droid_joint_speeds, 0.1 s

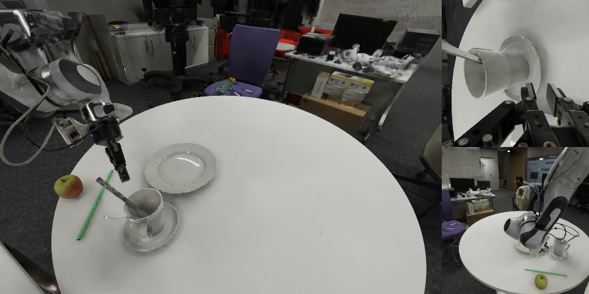R joints 37 29 -18 -123 -27 112 55, 419 7 98, -34 -68 -65, 17 64 -75, 21. Camera 238 -402 511, 68 37 -63, 50 -87 3

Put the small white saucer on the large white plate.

[-0.05, 0.20, 0.00, -0.01, -0.03, 0.20, 0.12, 0.75]
